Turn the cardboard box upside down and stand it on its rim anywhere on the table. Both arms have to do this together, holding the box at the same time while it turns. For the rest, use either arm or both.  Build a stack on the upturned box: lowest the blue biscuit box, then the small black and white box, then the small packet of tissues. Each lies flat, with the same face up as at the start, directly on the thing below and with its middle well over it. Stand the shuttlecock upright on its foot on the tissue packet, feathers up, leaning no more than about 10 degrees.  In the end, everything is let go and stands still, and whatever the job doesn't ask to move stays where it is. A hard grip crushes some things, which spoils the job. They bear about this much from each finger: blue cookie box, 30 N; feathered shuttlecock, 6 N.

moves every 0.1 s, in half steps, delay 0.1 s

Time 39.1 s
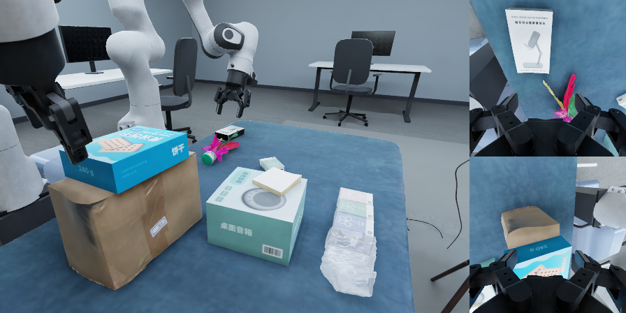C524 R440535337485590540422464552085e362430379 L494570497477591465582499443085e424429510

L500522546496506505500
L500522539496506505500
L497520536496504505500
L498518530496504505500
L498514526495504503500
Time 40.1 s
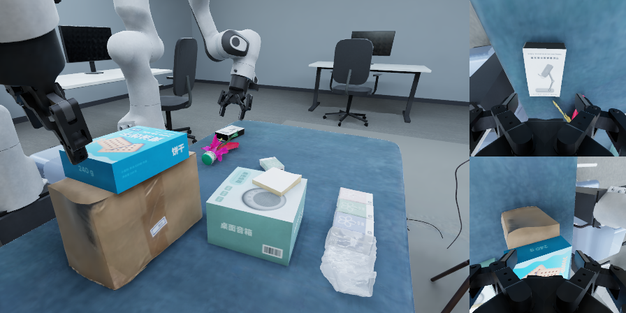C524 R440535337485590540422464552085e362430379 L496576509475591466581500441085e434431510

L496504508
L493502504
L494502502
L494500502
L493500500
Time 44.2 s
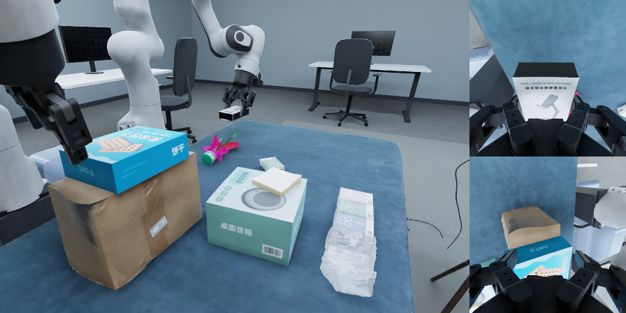C524 R440535337485590540422464552085e362430379 L499569509474590465579499439065e431431511

L458354441
L455382422
L449416414
L445446411
L451470434
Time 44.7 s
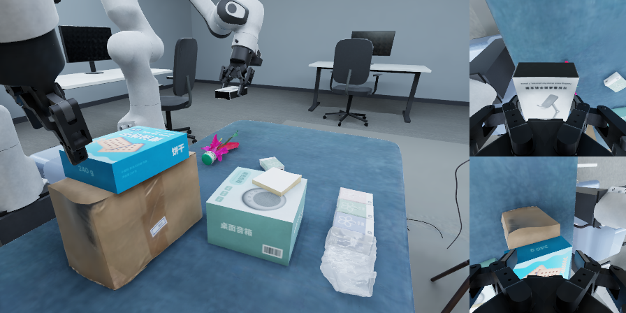C524 R440535337485590540422464552085e362430379 L496549498474589463580498440065e411429514

L454478432
L454480425
L454480413
L461482430
L461482427
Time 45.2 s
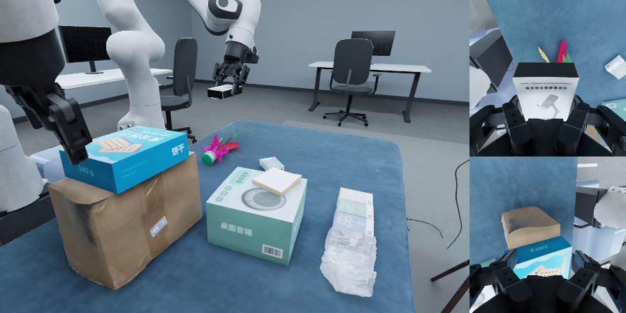C524 R440535337485590540422464552085e362430379 L491546484473589465579500439065e404430514

L462482425
L459482414
L467486433
L466486431502494496490
L467486428502494496490
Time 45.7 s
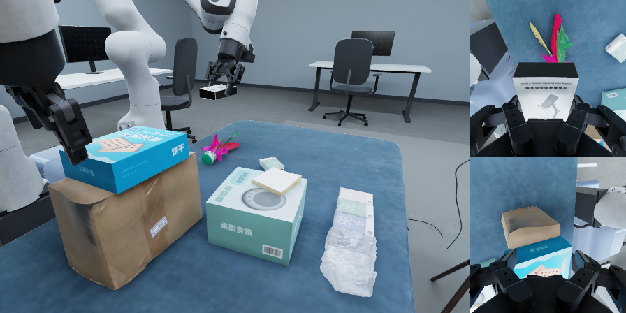C524 R440535337485590540422464552085e362430379 L486544471472589464579500438065e400430514

L464486418502494496490
L469488436502494496490
L470488433502494496490
L469488432502494496490
L467486421503494498490
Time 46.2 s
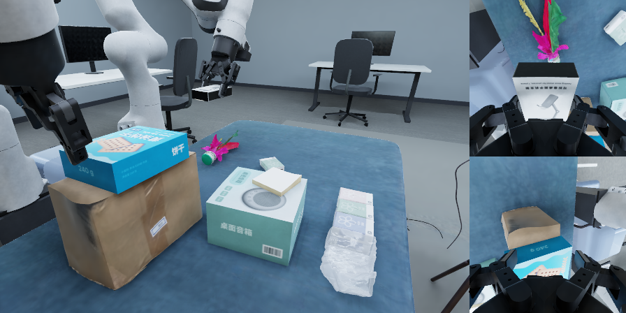C524 R440535337485590540422464552085e362430379 L482542457472589465578500438065e399431514

L470488438503494498490
L473486434503494498490
L475484430501492497490
L474480419501492497490
L481484436503494498490
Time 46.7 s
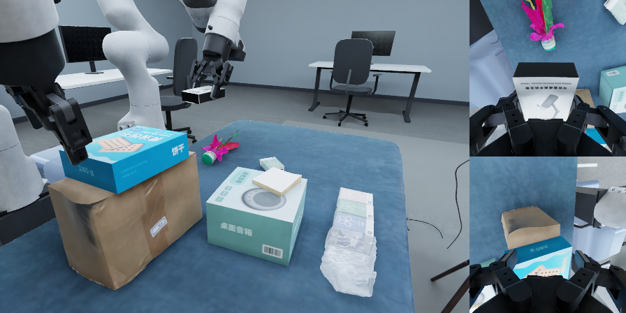C524 R440535337485590540422464552085e362430379 L477540442472589464579500438065e399431513

L480484431503494498490
L482486426503494498490
L478486414502494499490
L483492432
L484492429
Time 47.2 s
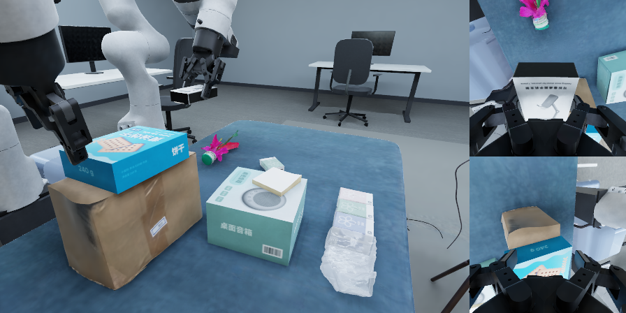C524 R440535337485590540422464552085e362430379 L472537428473589464579499438065e399431512

L485492423503494501490
L482488411503494501490
L485490428503494501490
L483490425503494501490
L484490422503494501490
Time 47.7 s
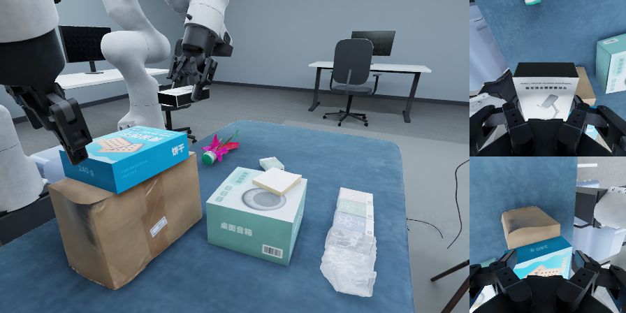C524 R440535337485590540422464552085e362430379 L468536416473589464579499438065e403430509

L482488411503494501490
L485490428
L485490423
L485490421
L480488410502494499490
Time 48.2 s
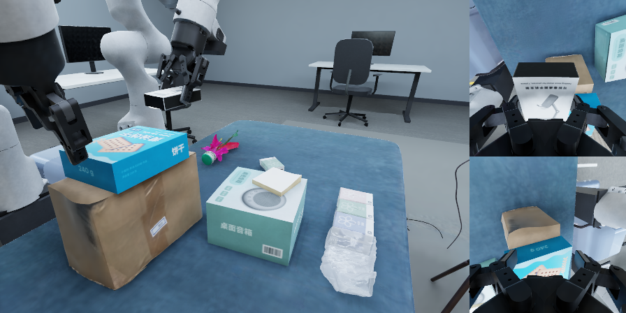C524 R440535337485590540422464552085e362430379 L464534401473590465579499438065e407429503

L484490426
L485490423
L485488421
L483486410503494501490
L488490428
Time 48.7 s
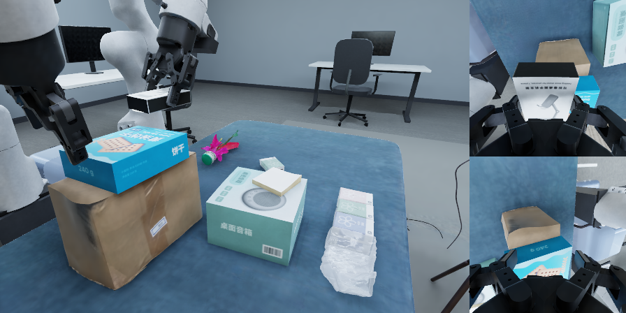C524 R440535337485590540422464552085e362430379 L460533389473589464579499439065e412429498

L488492424
L489492423503496498490
L489492418503496498490
L490492427503496498490
L493498435503496498490
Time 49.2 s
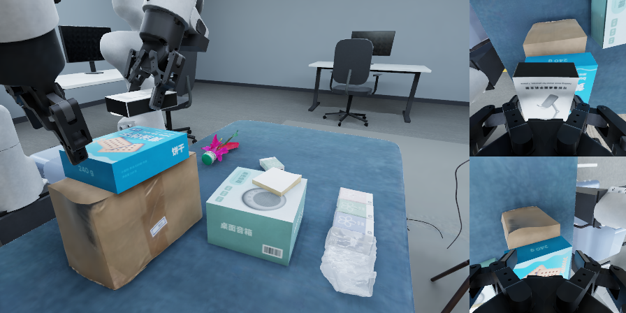C524 R440535337485590540422464552085e362430379 L456531374472589464579500439065e418430491

L497504445503494498490
L499506452502494496490
L499508460504496495490
L499506467504496495490
L500502471502496496490
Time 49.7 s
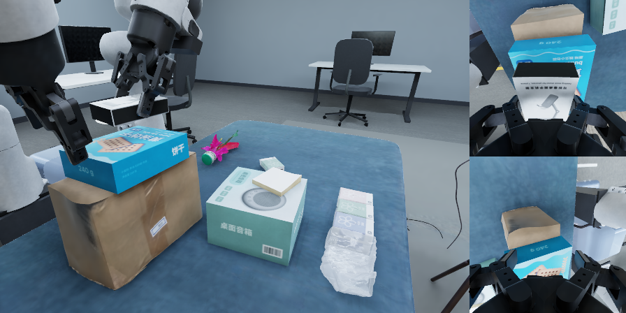C524 R440535337485590540422464552085e362430379 L454532365472589464579500439065e423431486

L501500473502494496490
L502500474502494496490
L501500476502496496490
L500500478502496496490
L503500483504496495490
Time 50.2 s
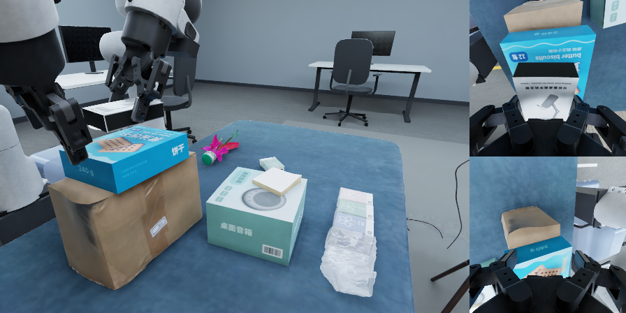C524 R440535337485590540422464552085e362430379 L453533361471589464579501439065e425432483

L505498489504496495490
L506496494502494496490
L506496494502494496490
L505496497502494496490
L503496498
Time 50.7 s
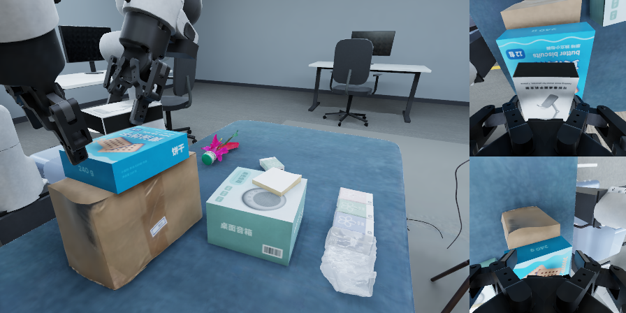C524 R440535337485590540422464552085e362430379 L453533359472589464580501439065e426433482

L502496499
hold
hold
hold
hold
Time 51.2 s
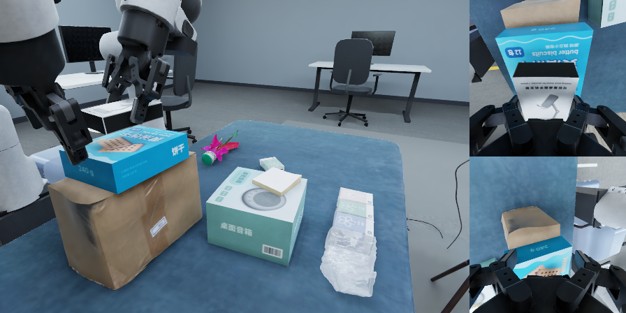C524 R440535337485590540422464552085e362430379 L453533359474590465581500441065e426433482

L501516502
L502530499
L500540500
L498548501
L498544501
L499536503
L499528503
